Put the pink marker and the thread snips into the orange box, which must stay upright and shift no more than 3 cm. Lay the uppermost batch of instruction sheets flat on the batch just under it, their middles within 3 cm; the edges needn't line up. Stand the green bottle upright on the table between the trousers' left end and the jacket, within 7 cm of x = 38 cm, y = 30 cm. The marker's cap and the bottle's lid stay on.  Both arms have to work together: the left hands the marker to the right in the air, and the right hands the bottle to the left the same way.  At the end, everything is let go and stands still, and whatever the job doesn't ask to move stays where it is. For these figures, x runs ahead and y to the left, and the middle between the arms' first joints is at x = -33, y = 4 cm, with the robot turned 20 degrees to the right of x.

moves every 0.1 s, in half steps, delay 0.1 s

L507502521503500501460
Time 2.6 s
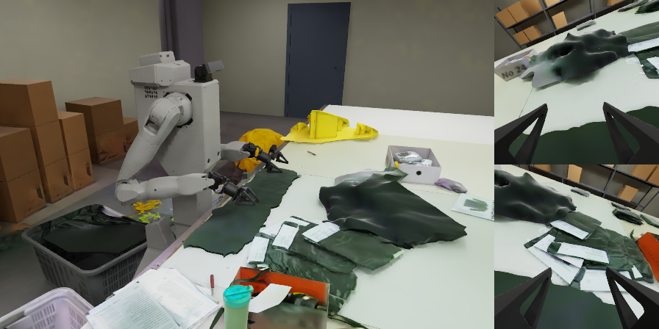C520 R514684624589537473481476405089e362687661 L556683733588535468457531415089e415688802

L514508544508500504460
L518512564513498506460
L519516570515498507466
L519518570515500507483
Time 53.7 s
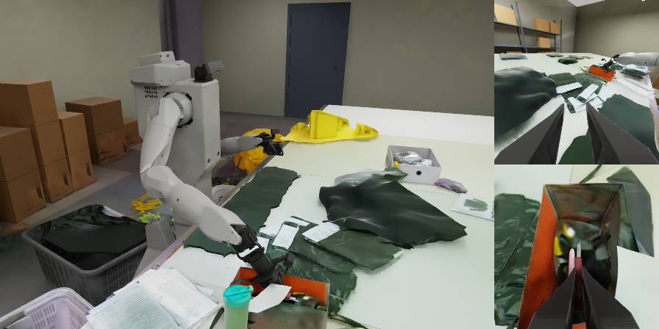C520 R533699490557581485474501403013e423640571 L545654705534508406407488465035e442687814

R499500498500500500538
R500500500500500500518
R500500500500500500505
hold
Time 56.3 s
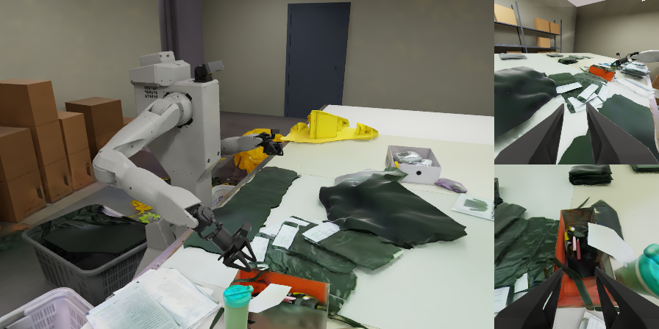C520 R508677497575562477468504405053e378625569 L545654705534508406407488465035e442687814

R441510530502506493500e432526535
R440514528504506492500e433534539
R418522531503508490500e420552556
R401526533505510490500e408566571
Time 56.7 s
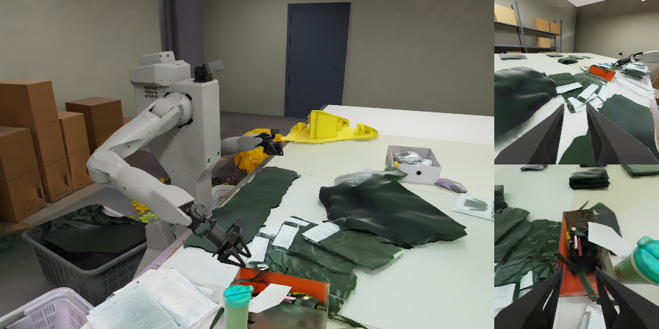C520 R504675500577559476466506406053e371627572 L545654705534508406407488465035e442687814

R389530529505512490500e406572580
R381534523507514491500e410574587
R379540513509514495500e421566583
R388538506509512497500e436558576
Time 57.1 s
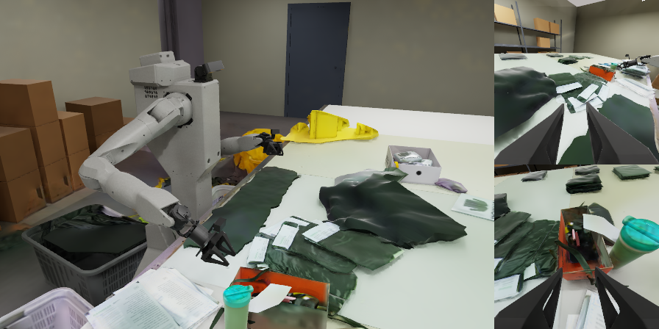C520 R489677503580554473462509408053e359637582 L545654705534508406407488465035e442687814

R401534495508510499500e452544562
R416530490509510501500
R424526485508508504500
R426518478505508502500
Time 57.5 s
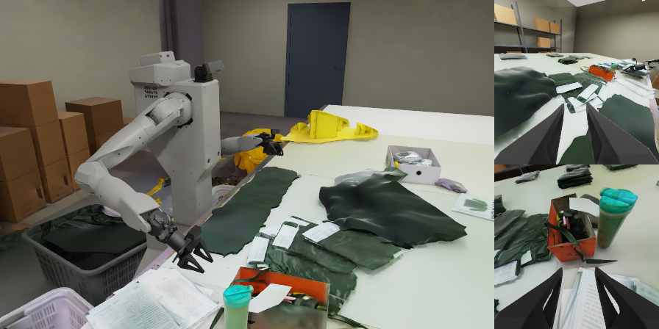C520 R471682502578555470456515411053e351645593 L545654705534508406407488465035e442687814

R424522476506508504500e489532536
R422526479508508504500e493540539
R424526478511510500500
R427524481509508501500
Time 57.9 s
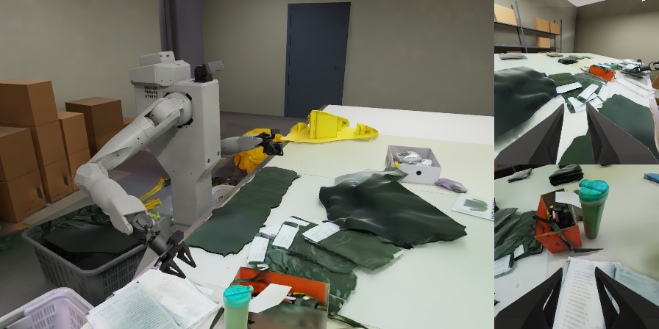C520 R457685498576557469452517414053e348648599 L545654705534508406407488465035e442687814

R426520478507508502500e491516522
R425516476505508502500e494522525
R424524478507510502500
R427524481509508501500
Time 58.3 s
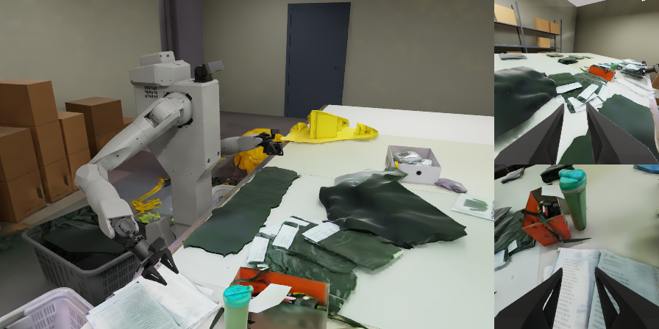C520 R444688493574559467448520417053e346650603 L545654705534508406407488465035e442687814

R425524480508508504500
R422520477508508504500e496510514
R424520478508508504500e503516514
R426522478507510502500
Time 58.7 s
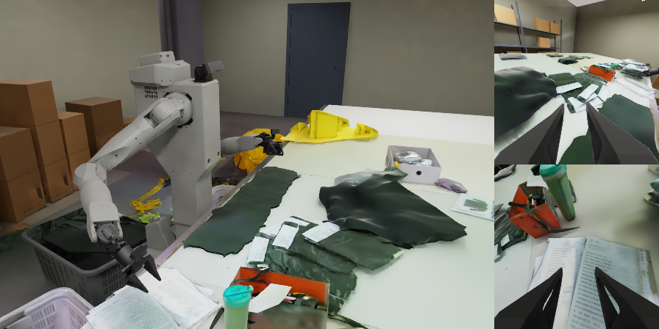C520 R429692489571562467444522420053e344650605 L545654705534508406407488465035e442687814

R429520479507508502500
R426518478507508502500
R424518476506508504500e503504501
R428518477505506502500e506508500
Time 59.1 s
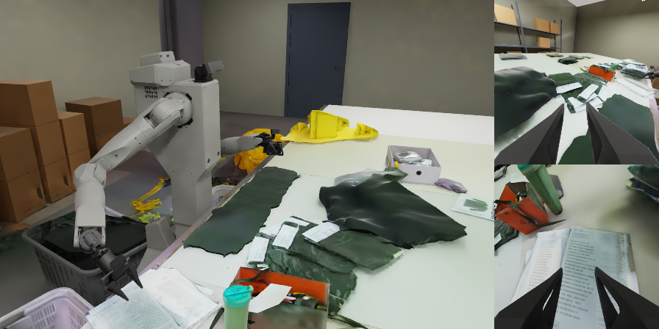C520 R415696485569565467439526425053e343651606 L545654705534508406407488465035e442687814

R434514477506508500500
R439516479507508502500
R454510485505506502500
R466504487e509506495
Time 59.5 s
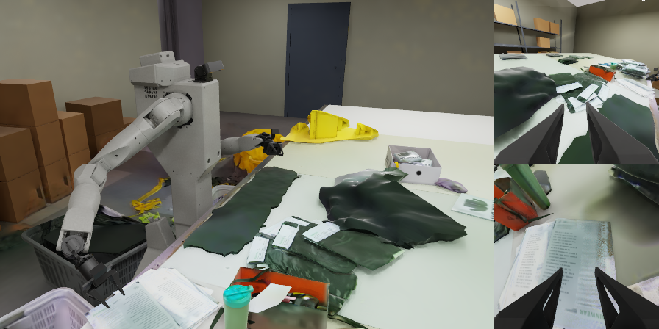C520 R402700482566567466435528429053e344651606 L545654705534508406407488465035e442687814

R472500487502502499500e513508495
R476502485
R478506491503504501500
R480506492
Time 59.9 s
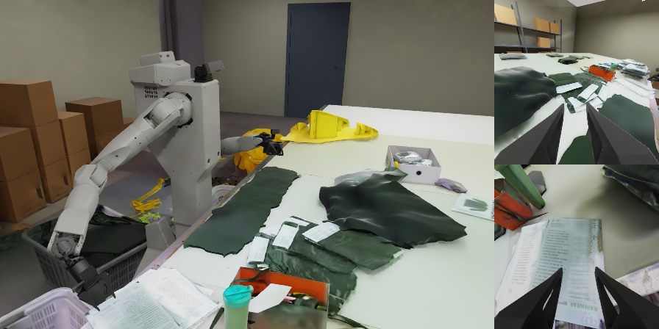C520 R396700479566567466434529430053e345652605 L545654705534508406407488465035e442687814

R485502495
R489498493e509508497
R487500494502502499500e512510498
R488500491
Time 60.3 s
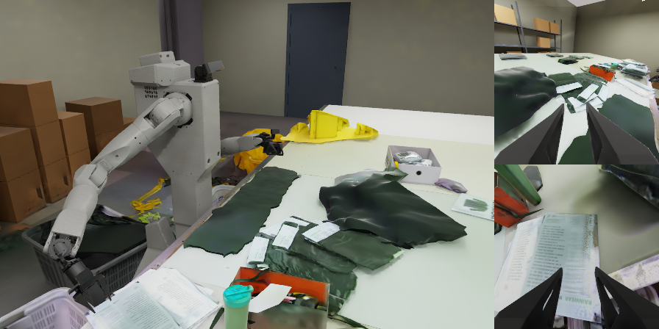C520 R393702479564568466434528431053e345651604 L545654705534508406407488465035e442687814

R490502497
R491502499
hold
hold
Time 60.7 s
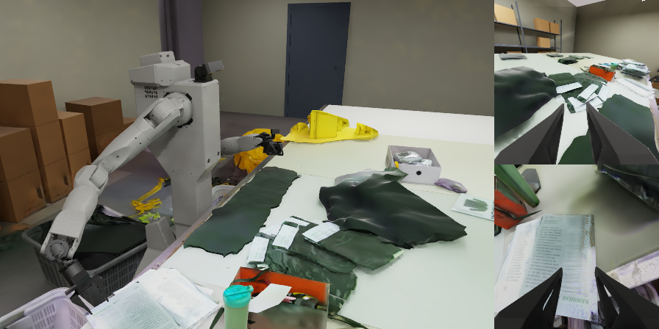C520 R392702478565568466433529432053e346652604 L545654705534508406407488465035e442687814

hold
R514512485501502502537
R530526470501502502537
R547536460500502500525
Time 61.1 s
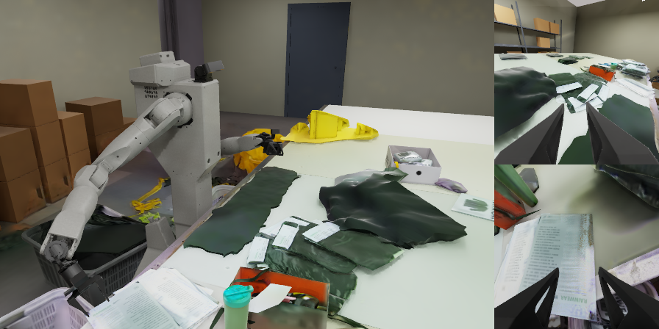C520 R391704477564569465432529433074e347652603 L545654705534508406407488465035e442687814

R555526457499502498507
R538510463
R528510471
R522518479497502499500
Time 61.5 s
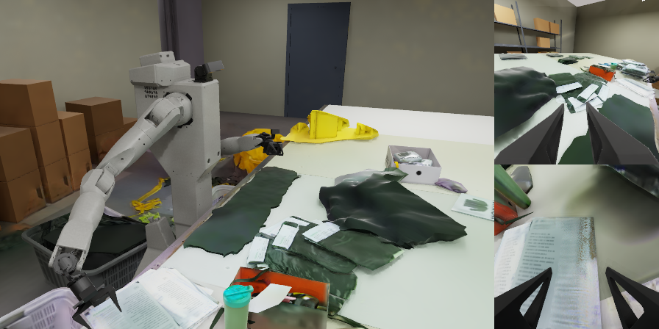C520 R400710471564569465431530434088e356654596 L545654705534508406407488465035e442687814

R518520485
R516516492
R510516499
R504516501
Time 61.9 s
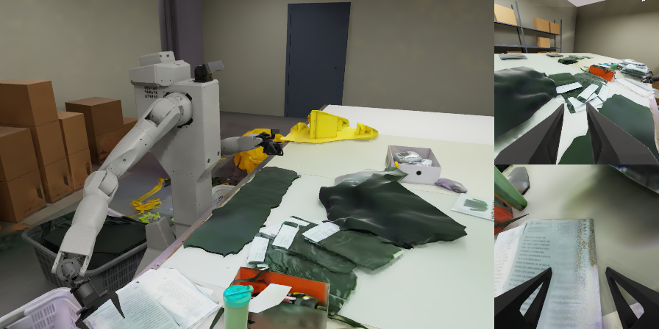C520 R402714468564568464431530435088e360654594 L545654705534508406407488465035e442687814

R504510499
R504512499
R504514501
R504512501
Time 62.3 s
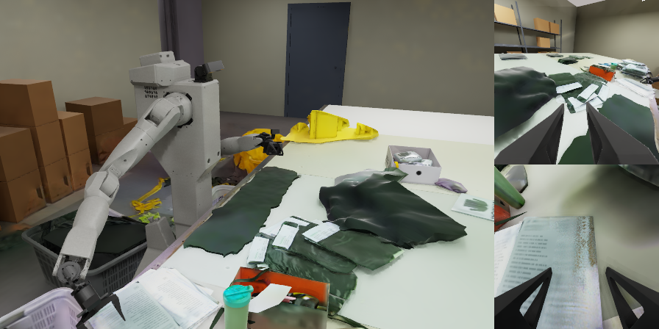C520 R402716468564568464431530435088e361655594 L545654705534508406407488465035e442687814

R504510501
R503510501
R503510501
R503508501
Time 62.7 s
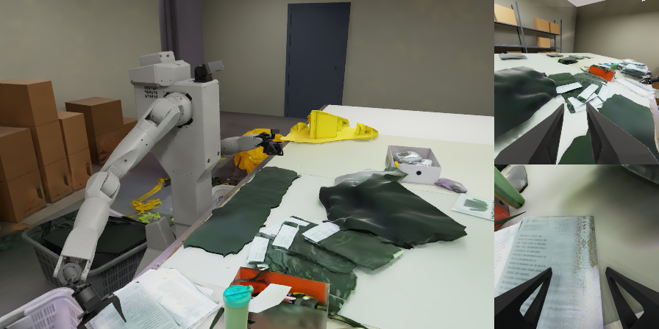C520 R403717468564567463431530434088e362655594 L545654705534508406407488465035e442687814

R503508501
R501506504
R501506504
R501508504
R499508503
R501506502
R501506504
R501504504
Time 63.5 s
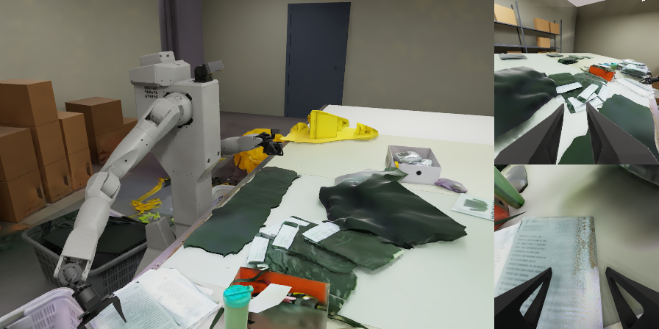C520 R403717468564567463431529434088e362656594 L545654705534508406407488465035e442687814

R499506504
R499506504
R499504504
R499504503
R505504509
R512502515
R514504521
R514502521
R515502524
